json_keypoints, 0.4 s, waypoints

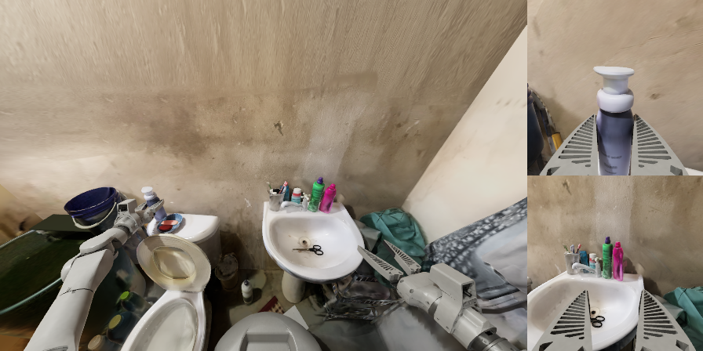R 341 -358 135, 95 19 -26, 19 -98 0, 93. L 637 605 66, 95 16 -27, 17 -99 0, 64. Base. Camera 50 24 619, 84 0 -54, 0 -100 0
{"right": {"points": [227.5, -380.5, 166.2, 330.2, -302.7, 135.0, 352.2, -413.3, 135.2]}, "left": {"points": [522.8, 586.3, 98.3, 643.7, 564.1, 66.0, 629.8, 646.8, 65.8]}, "base": [0.0, 0.0, 0.000]}

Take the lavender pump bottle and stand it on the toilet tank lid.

{"right": {"points": [227.5, -380.6, 165.9, 330.0, -301.8, 134.8, 352.4, -414.1, 134.9]}, "left": {"points": [524.6, 586.3, 97.2, 645.1, 567.0, 65.4, 632.2, 643.8, 65.2]}, "base": [-0.1, 0.0, 0.000]}
